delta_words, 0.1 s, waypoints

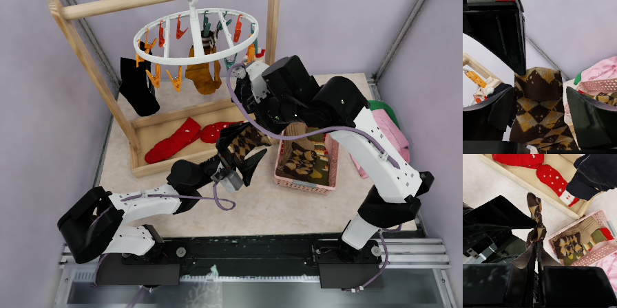R 47 578 400, -49 72 49, 70 -1 72, 4. L 35 629 386, 87 -40 29, 50 71 -50, 83. Camera 955, -4 88 48, 100 4 0

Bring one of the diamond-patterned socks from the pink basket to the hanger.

R right 2 down 2 ccw 1 close 4 L left 1 down 1 near 1 tipaway 0 open 1
